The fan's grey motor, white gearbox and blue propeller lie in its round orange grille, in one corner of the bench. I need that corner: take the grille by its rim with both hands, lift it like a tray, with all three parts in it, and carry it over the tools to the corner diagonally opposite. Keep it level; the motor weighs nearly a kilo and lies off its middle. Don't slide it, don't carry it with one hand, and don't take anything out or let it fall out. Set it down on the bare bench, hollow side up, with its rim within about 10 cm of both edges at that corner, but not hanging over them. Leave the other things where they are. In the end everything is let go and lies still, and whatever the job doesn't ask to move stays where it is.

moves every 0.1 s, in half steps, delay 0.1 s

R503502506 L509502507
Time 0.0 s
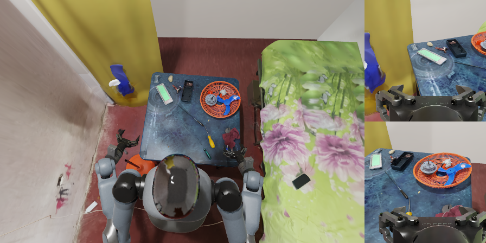C572 R578793310483562576598504519103e568744163 L418787327528554579594502466103e420758180

R508504511498502502500 L516506512498500498500
R516506526495504505493 L538510526493500495493e454504519
R522508537495504507493e566512534 L552514539493500493492e440510533
R517504530497502505494e564494523 L545508528495502495494
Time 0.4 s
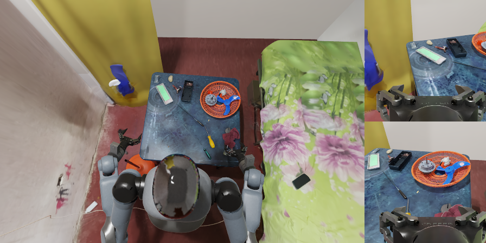C572 R580794313482563575598507517100e571746166 L423789330528556578594499467100e415759183

R518512524494504503490 L543510528495500493490
R519512533493506507491 L550514537493500493492e363456545
R523510543495504507494e565506545 L562522537489502494494e345450568
R519506530497502505500e565482527 L540522520491502497500
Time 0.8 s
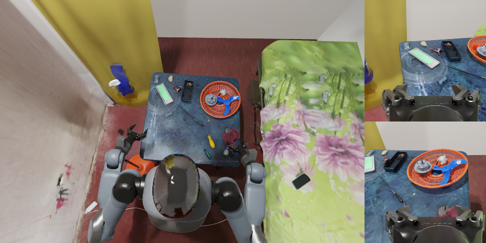C572 R584795320482565574598511514089e581749173 L433790338531557576594492468089e398757191

R518512526494502503491 L540518524493502495491
R521516531493506505491 L548520535491498493491e432498583
R525512543495506507494e568484546 L557520542491500493494e429500602
R518510528495502505500e561470531 L541514528493502495500
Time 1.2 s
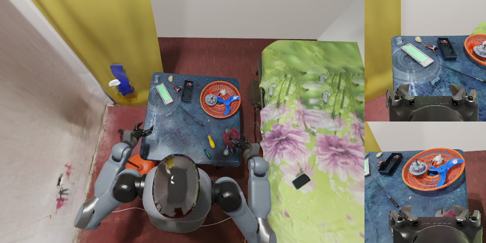C572 R587797326481567572598516511081e593748180 L442794344534561572594485468081e383754205

R520512525494502503491 L537516531493500495491
R521512533493506505491 L546520537493498493491e480520582
R524512541493506507493e556480550 L557520542491500493494e480520596
R518510528495502505500 L537514531493500497500
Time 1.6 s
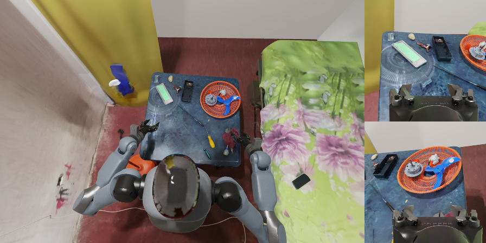C572 R591798333481569570598520507073e603744187 L452798350537563569593479470073e377758220

R520512527495504505491 L537512533495500497491
R522514535495506505492e545476544 L548520537493500493491e507524574
R527512542495506505494e553466553 L557520544491500491494e509524586
R520512525494504503500 L533514533493498497500
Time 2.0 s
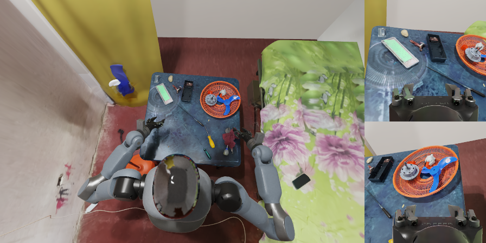C572 R594800340480570568597525503065e611740196 L462801356540565565592473471064e378762234

R522512527495504505491 L537514533493498495491
R521512533493504507491e540466551 L550520535491500493491e520520566
R529512542493506505493e550452561 L555522544491500493494e524518575
R523510529494504501500 L535516533495498495500
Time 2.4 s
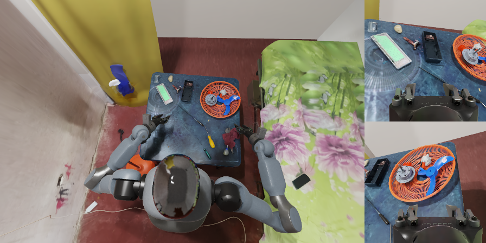C572 R598802346478572566596529499057e618736205 L471804363542567562591468473056e382767247

R520514527494504503491 L539516532495498495491
R522514535495504507492e532458554 L548522537491498493491e524510561
R529512542495506507494e538446563 L559522544491500491494e526504575
R526510526494504501500 L529516534493498497500
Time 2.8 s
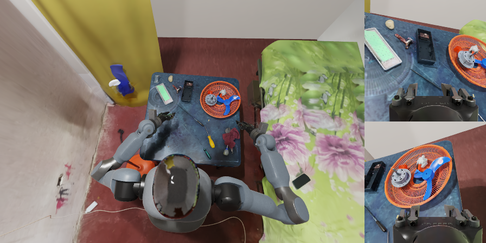C572 R601804353477573564594533496049e624730214 L481807370545567558589462475048e388770258

R522512527494504503491 L535518531493498495492
R520514535495506507491e511494547 L548520537491500493492e525500559
R527512544495506507494e508500551 L559524542491500491494e527494571
R523510529494504503500 L532516536495498497500
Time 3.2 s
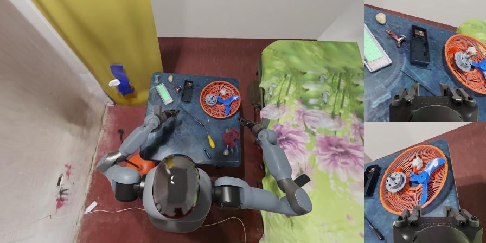C572 R604807359476575562593537492041e627727223 L491811376549568555587456477041e393771268

R521508533497506505492 L537520529493498495492
R518516536495506507492e496524539 L548524535491498493492e529492556
R523516543493506507494e495520549 L559526542489500494494e533486568
R519508531495504505500 L533518533493500497500
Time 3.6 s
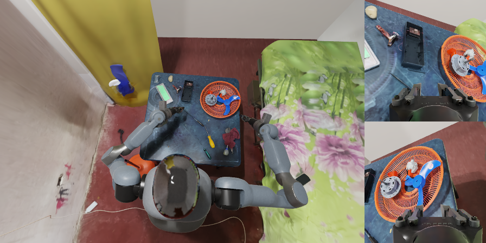C572 R608810366475576559591539487034e627731231 L500814383551569551585451481033e399771278

R517510532497506505500 L537518533493498495500
R515520534495506507500e499502545 L546526535491498493500e532486550
R519520542495506507500e503488558 L559526542491498491500e536478563
R521510531496504503500 L529520534493498497500
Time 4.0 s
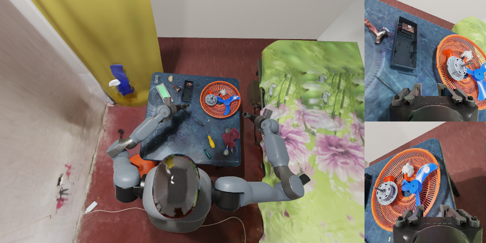C572 R610812372473577558589543483033e626733239 L510818389554569548583446484032e405769287

R521510531496506503500 L533524531493498495500
R512520537493506507500 L548526535491500493500
R510526541493506509500e496484565 L557532540491500493500e551478555
R517514530497504505500 L533522531493498497500e523472545
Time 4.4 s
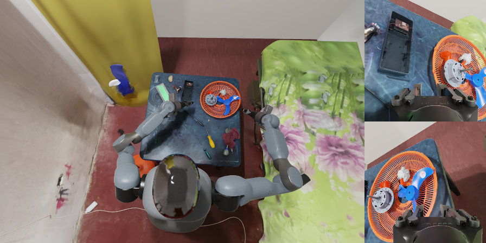C572 R612816379472578556586546479033e625732248 L520822396558569544580441487032e413767295

R516516526496504503500 L521526531494498499500
R508522525495504505500 L531524530493498495500
R502520526495504505500 L536526525493498495500
R507514519 L523522519493498497500e523476531
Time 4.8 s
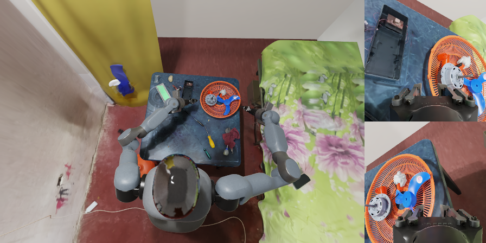C572 R614819385471579554584548475033e624731257 L527826402560568542578438490032e420763303

R504512516498502502500 L515518516e515472532
R502514512496502503500 L511514519498500500500
R499512508e497488523 L512514514
R499508508498502502500 L511512508498500498500
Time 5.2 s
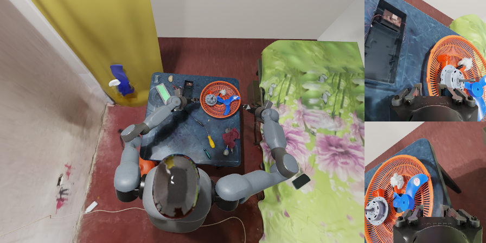C572 R614822387470580553583549473033e623730262 L530829405561569540577437492032e425760308

R501508508 L507510509e509482517
R501508506 L505510507498500498500e505478519
R499506506e500484516 L505508509
R499506504498502500500e501480518 L503510510
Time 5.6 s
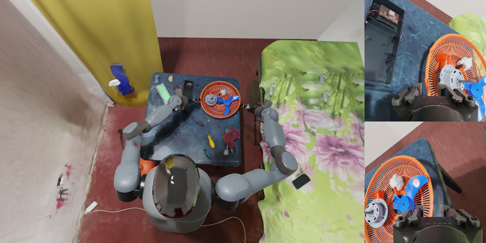C572 R614823389470579553582550472033e622729264 L533831406562568539576435493032e427757310

R501504504 L509508505498500498500
R505502503 L505504505e506488511
R502504502 L499502504e500488510
L496500503
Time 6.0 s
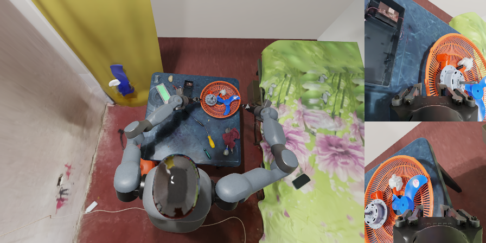C572 R614824389470580552582550471033e622727266 L534832406563568538575434494032e429756311

L496500503
hold
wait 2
R495508509 L507508509
R493518519 L515518516
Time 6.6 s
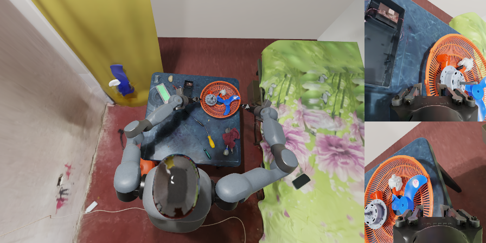C572 R614824390470580552582550471033e622728267 L534832407562568538575435494032e430755312

R488532526 L525530520
R488540530 L528538522
R492538526e476508542 L521538521
R495532521e479502538 L513534518
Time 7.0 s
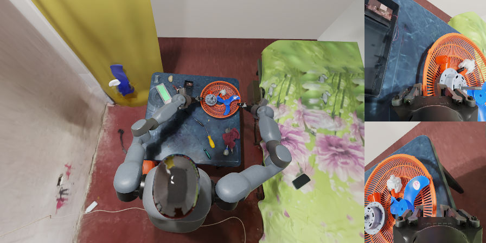C572 R611830395470580552582550471033e618731273 L540837411563567538575434493032e440754314

R502520512 L504526514
R501514508 L501518508
R501506504500500500468 L499510504500498502468e509488507
R500504502500500500468 L498504502500500502468e501488508
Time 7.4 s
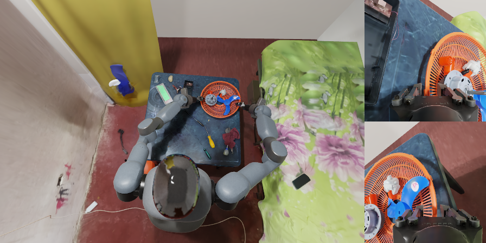C572 R610834398470580552582550471028e615732278 L542841413562568539575434494027e448753315

R502502500500500500478e501486508 L498502502502502502478
R498500502500500502493e502482510 L502498502502500500492
R500498502500500500493 L504498499500500500492
R500498502500500500493 L504498499500500500492
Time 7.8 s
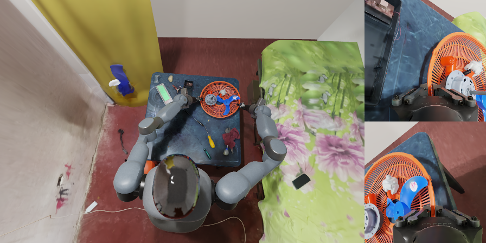C572 R610835397470580552582550471008e615730279 L542842413562568539576435494009e448751315

R500494502 L504492499
R500488502 L504488499
R500474502 L506472499
R500460502e517462495 L506460501e470484513
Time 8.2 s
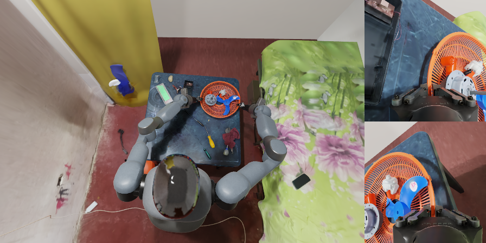C572 R610835397470580551582549471008e615730279 L541842413561569539577436494009e447751316

R503448506e519456493 L510448502e468480515
R505446507 L511444504
R505456507 L510454502
R503466506 L510464500
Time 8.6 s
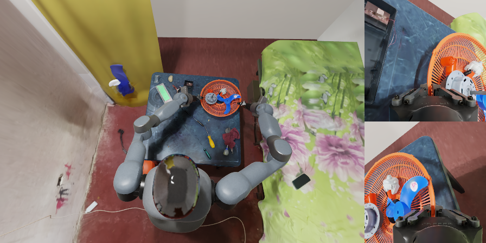C572 R610827397470580551582549471008e618724278 L541834413561569539576436495009e441749317

R503478506 L509476503
R503484506 L509482503
R505488505 L507486503
R505488505 L507486503
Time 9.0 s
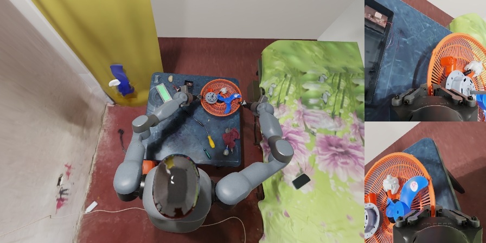C572 R609825397470581551582549471008e619723277 L541832412561569539577436494009e440748318

R505488505 L507488505
R505488505 L509488505
R503492506 L507490503
R503496504 L504494501
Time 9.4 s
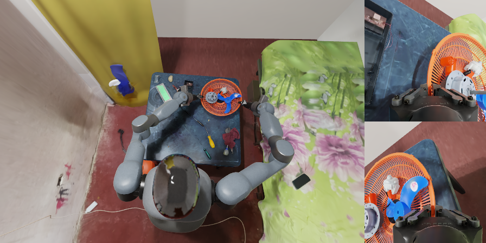C572 R610824397470580552582549471008e619723277 L541831413561569539576436494009e440748318

L504496499
L504496499
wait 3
R495496497 L497494496
R491490493 L491490493
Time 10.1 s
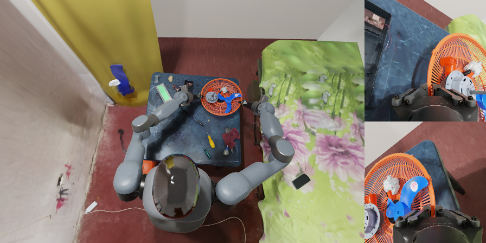C572 R610824397470580552582550471008e619722276 L542831413561568539576435494009e439748318

R478482485 L479482485
R469476481 L470476478
R453474471501498504493 L459470468498500502492
R446476464e521470466 L450468461499502504492
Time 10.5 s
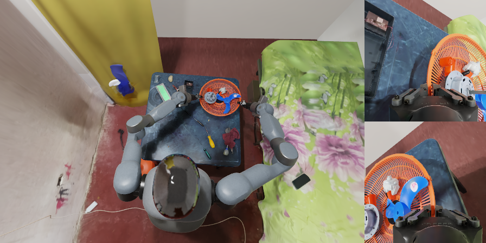C572 R606820394470580552581550471008e622720272 L537826410561569539576435494009e431748317

R462486474501500504493e513474480 L467478473
R461492472499498504493 L465484471501500506492
R456494462497498507493 L456482462499500508492e440484491
R452496467499498506493 L458482466499500506491e444484492
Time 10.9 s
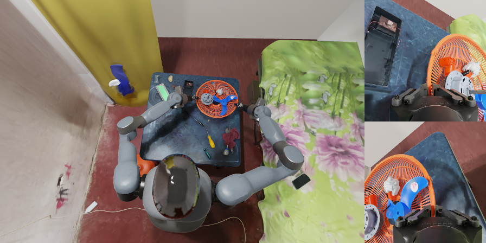C572 R598817389467578552579553470008e625716267 L529821404559571539578438494010e419747315

R450502465499498506493 L452488467499502508491
R445508458497500507493 L447490459499502508491
R452510465 L456494466499502506491
R452508463498498502493 L458498466
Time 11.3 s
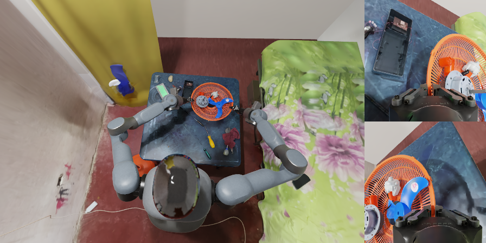C572 R588816383463577552577557470008e627715263 L519818398556574538581441495010e407744313

R449508455499498504493 L449500459501500504491
R452508463 L456502466
R452508463 L456504466
R447506456 L449506459
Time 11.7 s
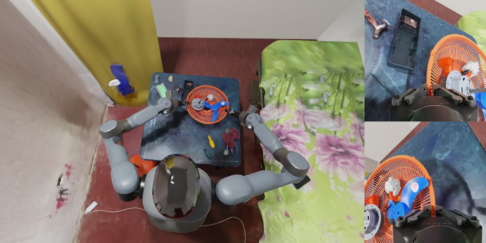C572 R580817377462576552576558470008e628714260 L511817391555574538582443494010e398743308

R452506461 L456508466
R454506461 L456506466
R447504456 L448502461
R452506461 L455506468e462502465
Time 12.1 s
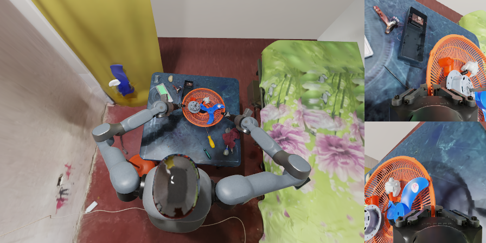C572 R571817370462576552576558470008e629714257 L502817385555574538582443494010e390741303

R454504461 L457506468e466504463
R447504456 L448502463
R450506461 L455504468
R451506459 L457506468
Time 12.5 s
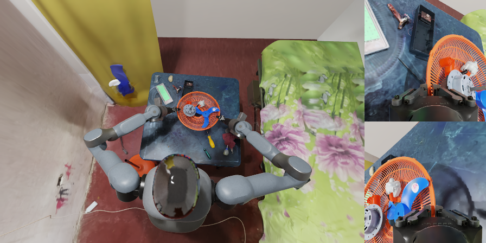C572 R562817364462576552575558470008e629714255 L493817378555575538582443494010e381740295

R447504456 L448502463
R451506459e500514490 L455504468
R451504459e500516490 L457506468
R445504456 L446504464
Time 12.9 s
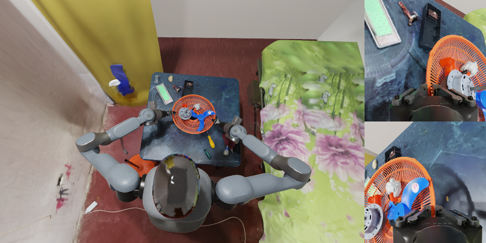C572 R554817358462576552575558470008e629715254 L485817372555574538582443494010e374737289

R450504461 L453506469
R450504461 L453506469
R442504454 L444506464
R447504459 L451508469e474486460
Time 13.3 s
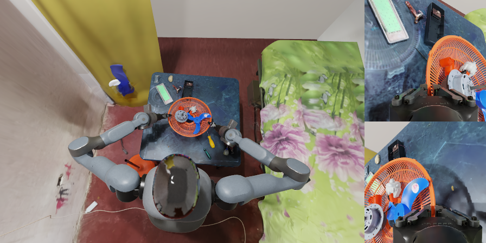C572 R545817352462576553575558470008e629716254 L476816366555574538581442494010e368733282

R449508457 L453510469e478486459
R442508454 L444508466
R447508458 L451510469
R449512457e492528503 L451514471
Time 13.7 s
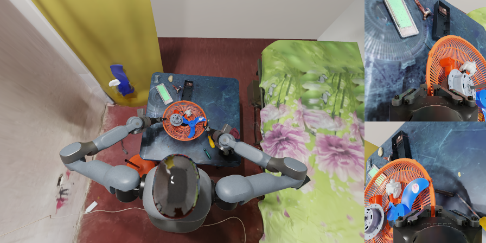C572 R536818345462576552575558470008e628719255 L467817359555574538582443494011e362728273

R442516454e489538508 L444516466
R445514458 L449518469
R447516458 L451522469
R443520456 L445524468
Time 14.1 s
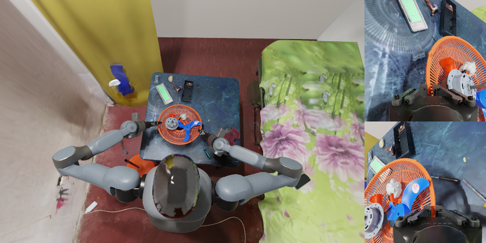C572 R528820339462576552575558469008e626724257 L459819353555574538582442494011e359723267

R447520456 L448526467
R451526457 L453532471
R447530459 L447534472
R440538452 L442546464496498503490
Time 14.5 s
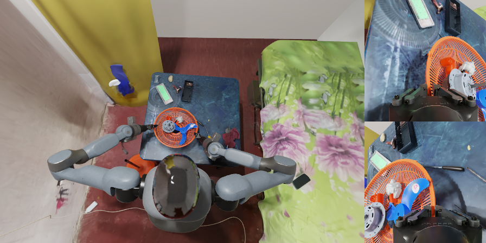C572 R520824333463576553575558469008e624730260 L451823347555574538581442493011e356719262

R449536459496496501494 L451546469
R467522473e484534502 L467530485
R472520478e486530498 L474528488496498503490
R473522480498496500494 L474530490
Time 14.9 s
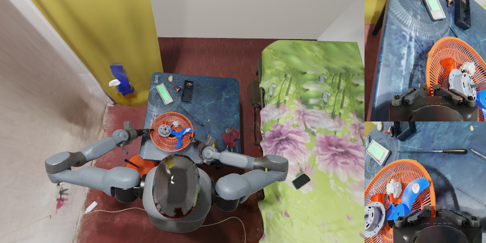C572 R513830328463577551576558469008e620737263 L445829342555575537582442495011e356717260

R475520480 L474530490
R481518483496496499494 L481528493498500500490
R484516486 L483524496
R484516486 L483524496
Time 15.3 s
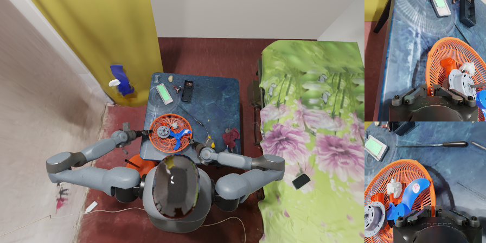C572 R511834326463578550576557468008e618740264 L442834340555575536581442495011e356717260

R488510488 L487516496
R490510489 L490516498
R491510491 L490518500498498502490
R490512489 L490520500e501514496
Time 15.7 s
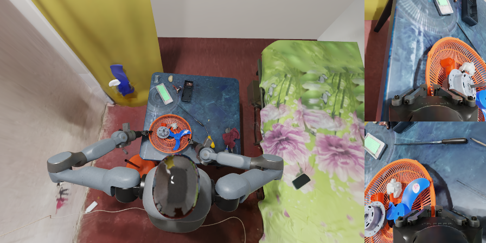C572 R510836326463579550576556468008e617741264 L442836340556575536581442496011e356718260

R490512489 L490518498e501514494
R488512490 L490520498
R488508488 L489516496
R488504490 L489512496
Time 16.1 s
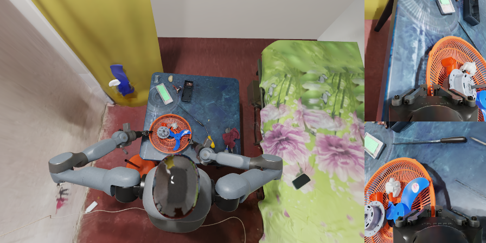C572 R510837326463578550576556468008e617742264 L442837340555575536581442496010e356720260

R490502489 L489510496
R490502489 L489510496
R488502490 L489510496
R490502487 L491510495
R490502489 L491506497
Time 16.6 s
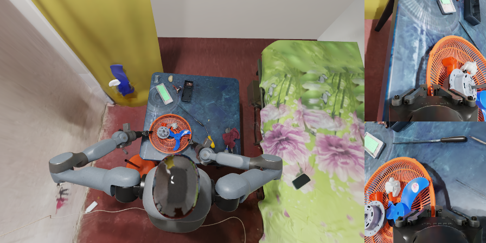C572 R510838326463578550576556468008e616742264 L441838340555575536581442496010e356721260

R493502491 L493504497
R495500493 L496504499
R495500495 L498504498
R497500496
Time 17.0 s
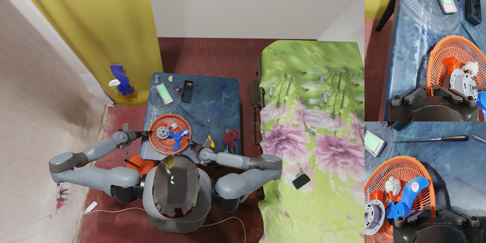C572 R509838325462578550576556469008e616742264 L441838340555575536582442496010e356721260

hold
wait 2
R500500500500500500531 L500500500500500500528
R500500500500500500531 L500498500500500500528
R502500500500502500525 L500498500500500500523
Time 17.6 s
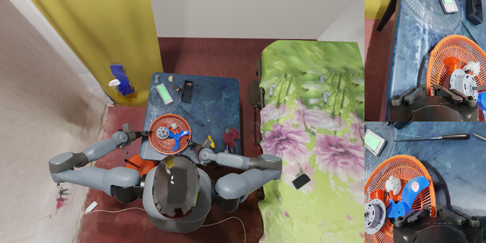C572 R509837325462578549576557469020e616742264 L440839340555576536582443497021e356721260

R506502501500502500508 L500498500500500500507
R514488498 L492486501
R521476495 L482474501
R533452491 L466450505
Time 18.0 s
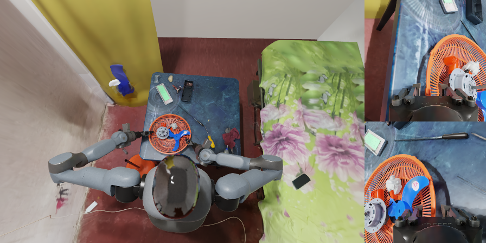C572 R510836324462578549576557469036e618741263 L439837340555576536582443497036e356719259

R539432490 L460434506
R539416492 L459420508
R535410491 L464414505
R520440497e519468467 L482444503
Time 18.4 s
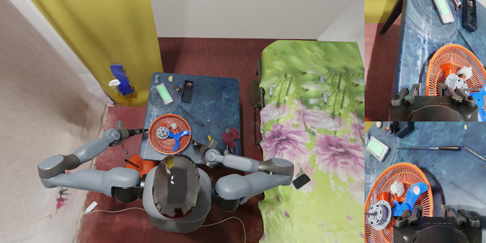C572 R517824321462579549576556468036e624732257 L431824340554576536582443497036e354709254

R506476501e505494483 L496480503
L506500497
hold
hold
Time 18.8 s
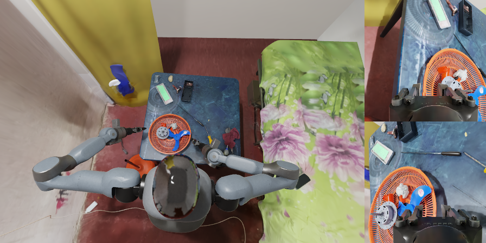C572 R518818321462578549576557469036e626728254 L429819341554576536582443496036e353705252

hold
hold
hold
hold
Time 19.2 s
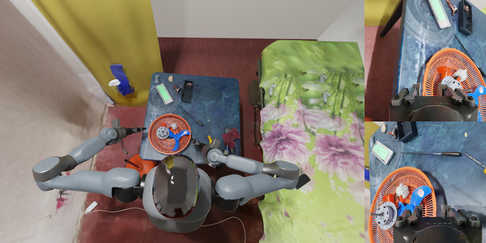C572 R518818321462578549576557469036e626728254 L430820341554576536582443496036e353705252

hold
hold
hold
hold
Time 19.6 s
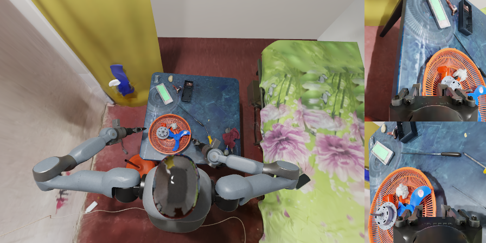C572 R518818321462578549576557469036e626728253 L430820341554576536582443497036e353705252

hold
hold
hold
hold
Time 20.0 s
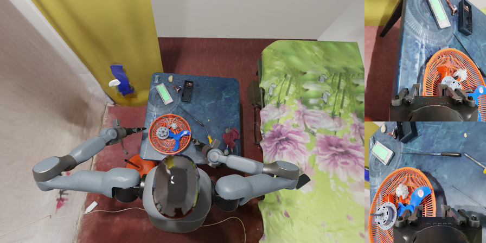C572 R519818321462578549576557469036e626728253 L430820341554576536582443497036e353705252

done
